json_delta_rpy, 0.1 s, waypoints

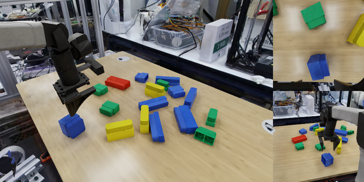R 270 124 117, 10 9 -99, 8 -99 -8, 74. Camera 224 -397 468, 45 71 -54, 83 -55 -4

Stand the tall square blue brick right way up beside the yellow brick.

{"arm": {"position": {"x": 5.0, "y": 1.3, "z": 9.5}, "rotation": {"roll": 2.7, "pitch": 3.5, "yaw": -34.4}}}
